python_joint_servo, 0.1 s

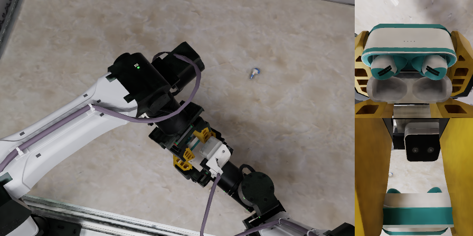R joints 41 103 20 77 -20 -2, 260 0 118, 47 87 -12, 88 -48 0, 59. L joints -38 111 96 -67 40 -101, 249 -22 162, -31 -57 -76, 88 -48 1, 29. Camera 151 -7 779, 24 6 -97, 21 -98 -1
right.servo_j([0.720, 1.805, 0.342, 1.336, -0.356, -0.029])
right.gripper.move(0.059)
left.servo_j([-0.667, 1.944, 1.672, -1.164, 0.703, -1.760])
left.gripper.move(0.029)

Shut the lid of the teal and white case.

right.servo_j([0.723, 1.802, 0.342, 1.340, -0.354, -0.028])
right.gripper.move(0.049)
left.servo_j([-0.651, 1.940, 1.677, -1.183, 0.713, -1.739])
left.gripper.move(0.028)
